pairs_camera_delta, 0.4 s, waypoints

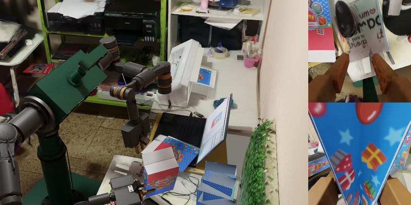R -13 334 1512, 95 -19 26, 31 68 -66, 23. L -62 203 1672, 12 84 52, -58 49 -65, 26. Base. Camera 1283, 0 -82 -58

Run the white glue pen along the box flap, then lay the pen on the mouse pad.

R: position x=+0 y=+0 z=+0 grip=-23 | L: position x=-73 y=+79 z=+58 rotation rx=-5.9 ry=-4.9 rz=-12.7 grip=+1 | base forward=+0 left=+0 turn_left=+0.0
